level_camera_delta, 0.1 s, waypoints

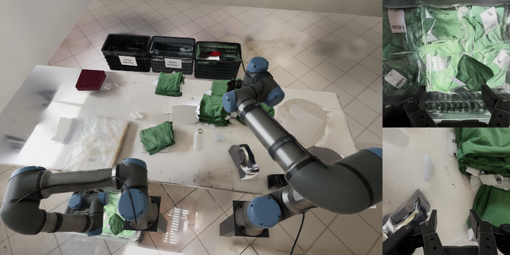R 264 832 599, 0 100 0, 36 0 93, 49. L -619 1458 216, 0 100 0, 99 0 -12, 79. Camera 1865, 1 86 52, 100 -1 0

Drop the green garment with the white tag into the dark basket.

R499500500500499500501 L497455500500501500508
